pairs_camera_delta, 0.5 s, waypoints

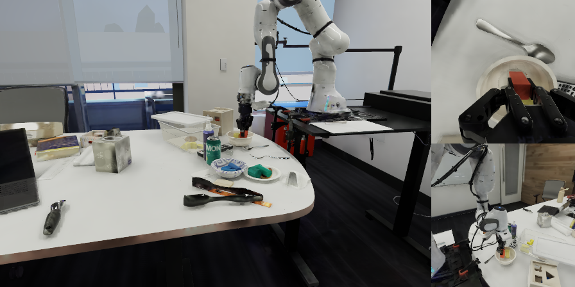R 152 -52 1468, -1 95 30, -60 23 -77, 29. Camera 476, 0 -95 -31

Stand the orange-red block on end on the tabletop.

position x=+11 y=-68 z=-32 rotation rx=+0.1 ry=+0.6 rz=-0.6 grip=-29
